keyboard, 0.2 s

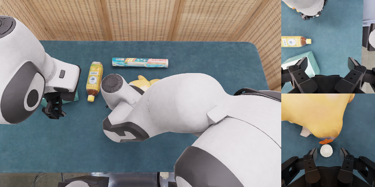R -83 833 238, 0 100 1, 54 0 -84, 50. L -238 554 196, -2 100 -2, -9 -2 -100, 85. Camera 867, 1 93 37, 100 -1 0

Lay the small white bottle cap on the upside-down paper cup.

R> f1 x10
